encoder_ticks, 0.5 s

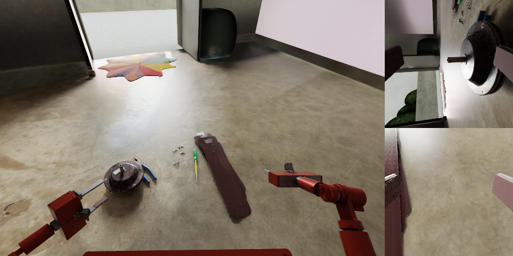R joints 113 -78 -84 -82 15 59 -7, 609 -399 171, 75 0 -67, -1 -100 -1, 94. L joints -73 -67 105 -81 28 -28 48, 528 355 157, 83 -53 -18, -16 7 -98, 94. Torso joints 54. Base. Camera 105 -1 841, 77 -2 -63, -2 -100 1
3338,1155,1087,1110,2221,2720,1965,94,1215,1283,3247,1123,2372,1732,2595,94,54,0,0,2048

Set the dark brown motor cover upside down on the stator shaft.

3338,1155,1087,1111,2221,2719,1965,94,1233,1304,3249,1086,2388,1765,2576,94,54,0,0,2049
